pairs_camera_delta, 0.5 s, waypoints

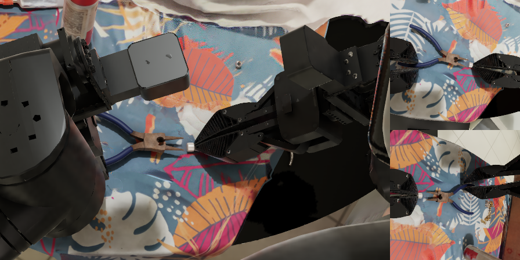R 10 17 935, -81 29 52, -8 -92 39, 0. L -109 36 889, 13 32 94, 28 90 -34, 9. Camera 852, 21 -40 -89

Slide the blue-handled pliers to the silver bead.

R: position x=+18 y=-9 z=-8 rotation rx=+2.5 ry=+0.3 rz=+3.8 | L: position x=-1 y=-3 z=-3 rotation rx=+0.2 ry=-0.4 rz=-0.3 grip=-9
